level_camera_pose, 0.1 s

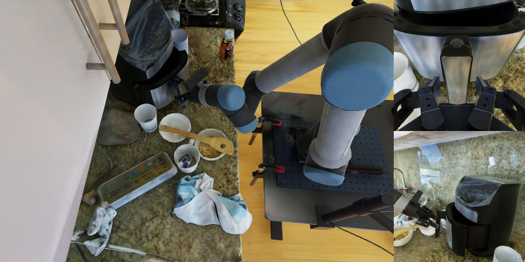R -52 802 578, -56 64 52, 69 0 73, 55. Camera 949, 0 89 46, 100 0 0
R487701395444564552569500573055

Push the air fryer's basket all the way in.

R487700395444564552569500573014
